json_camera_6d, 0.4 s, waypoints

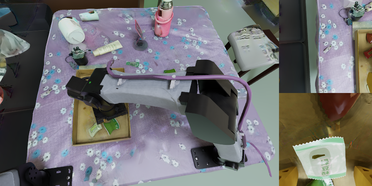R -107 87 551, -4 42 90, 93 -32 20, 58. L -376 -89 285, -10 -8 99, 99 -7 9, 93. Camera 559, 5 -42 -90
{"right": {"position": [-0.107, 0.087, 0.551], "rotation": [-0.377, -0.845, 0.379, 0.925, -0.325, 0.197], "gripper": 0.058}, "left": {"position": [-0.376, -0.089, 0.285], "rotation": [-0.067, -0.994, -0.084, 0.993, -0.075, 0.090], "gripper": 0.093}}

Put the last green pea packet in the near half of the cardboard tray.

{"right": {"position": [-0.083, 0.049, 0.493], "rotation": [-0.384, -0.843, 0.376, 0.923, -0.334, 0.192], "gripper": 0.059}, "left": {"position": [-0.376, -0.089, 0.284], "rotation": [-0.067, -0.994, -0.085, 0.993, -0.075, 0.090], "gripper": 0.093}}
